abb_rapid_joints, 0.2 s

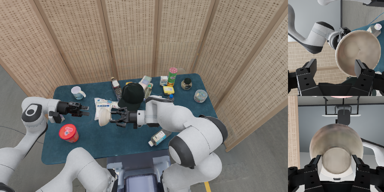R joints 24 -6 7 -155 117 105 -18, 316 167 306, 0 100 0, -100 0 0, 46. L joints -43 -69 79 -141 -10 95 143, 314 309 380, -2 -98 -21, 0 21 -98, 61. Camera -159 -26 1237, 57 0 -82, 1 -100 1
T_ROB_R: MoveAbsJ [23.7,-5.6,7.2,-154.5,117.3,104.8,-17.5], vmax, fine, tool0;
T_ROB_R: g_MoveTo 46.0;
T_ROB_L: MoveAbsJ [-42.6,-68.9,78.9,-140.8,-10.5,94.6,143.3], vmax, fine, tool0;
T_ROB_L: g_MoveTo 61.1;

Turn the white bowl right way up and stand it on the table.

T_ROB_R: g_MoveTo 6.1;
T_ROB_L: MoveAbsJ [-41.7,-69.2,77.4,-147.4,-11.5,101.3,143.8], vmax, fine, tool0;
T_ROB_L: g_MoveTo 42.1;
